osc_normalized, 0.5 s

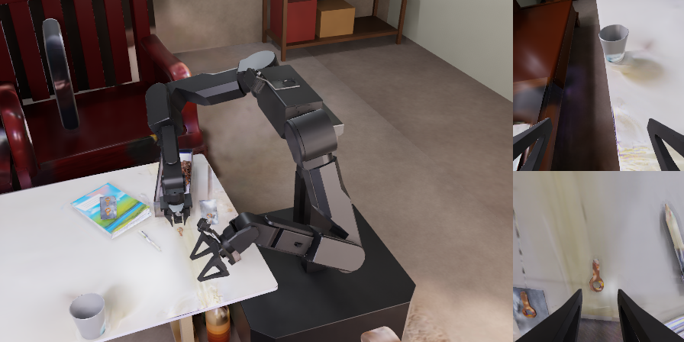R 456 -60 48, 0 1 -100, 99 -13 0, 36. L 465 299 183, 85 7 -53, -1 -99 -15, 99. Base. Camera 651 1352 1214, -26 -78 -56, -95 31 0

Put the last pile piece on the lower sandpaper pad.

[0.009, -0.001, -0.080, -0.002, -0.003, -0.005, 0.27, 0.000, 0.000, 0.000, 0.000, 0.000, 0.000, -0.98, 0.000, 0.000, 0.000]
